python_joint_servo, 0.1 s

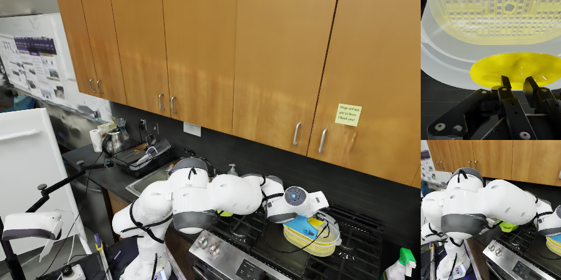R joints 88 -40 -114 -118 -8 169 -48, 650 -311 380, 70 12 -70, -20 98 -3, 23. Camera -210 -722 1145, 52 74 -42, 82 -58 0
arm.servo_j([1.537, -0.700, -1.992, -2.067, -0.142, 2.949, -0.831])
arm.gripper.move(0.023)

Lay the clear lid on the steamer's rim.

arm.servo_j([1.565, -0.710, -2.027, -2.063, -0.154, 2.974, -0.833])
arm.gripper.move(0.000)
